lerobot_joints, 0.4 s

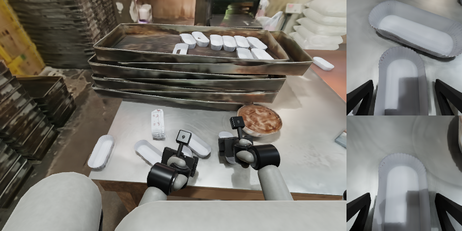R joints 28 13 -6 -136 1 61 0, 476 -166 29, 69 6 -72, 10 -100 1, 80. L joints 34 18 -28 -142 -11 60 1, 408 28 33, 65 -26 -71, -37 -93 0, 76. Torso joints 705. Base. Camera 63 60 606, 71 1 -71, 0 -100 -1
{"right_j1.pos": 27.6, "right_j2.pos": 13.5, "right_j3.pos": -5.7, "right_j4.pos": -135.9, "right_j5.pos": 1.2, "right_j6.pos": 61.2, "right_j7.pos": 0.2, "right_grip.pos": 89, "left_j1.pos": 33.5, "left_j2.pos": 17.9, "left_j3.pos": -28.1, "left_j4.pos": -141.5, "left_j5.pos": -10.7, "left_j6.pos": 60.0, "left_j7.pos": 0.8, "left_grip.pos": 85, "t1.pos": 705.3, "forward.pos": 0.0, "left.pos": 0.0, "turn_left.pos": 0.0}

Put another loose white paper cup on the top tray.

{"right_j1.pos": 27.6, "right_j2.pos": 13.4, "right_j3.pos": -5.7, "right_j4.pos": -135.7, "right_j5.pos": 1.1, "right_j6.pos": 61.1, "right_j7.pos": -0.2, "right_grip.pos": 90, "left_j1.pos": 33.6, "left_j2.pos": 17.9, "left_j3.pos": -27.8, "left_j4.pos": -141.3, "left_j5.pos": -10.7, "left_j6.pos": 59.9, "left_j7.pos": 0.4, "left_grip.pos": 86, "t1.pos": 705.3, "forward.pos": 0.2, "left.pos": -0.3, "turn_left.pos": 0.0}
